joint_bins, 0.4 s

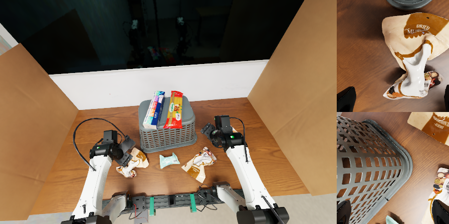R joints 0 63 62 -53 -4 49, 287 -239 240, 59 8 -80, -57 -66 -48, 75. L joints 2 65 56 -64 5 45, 232 250 175, 31 -5 -95, -64 -75 -17, 78. Camera -63 2 894, 63 -3 -77, -9 -100 -3

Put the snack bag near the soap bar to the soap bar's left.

128 128 128 128 128 128 195 126 123 140 138 123 116 204
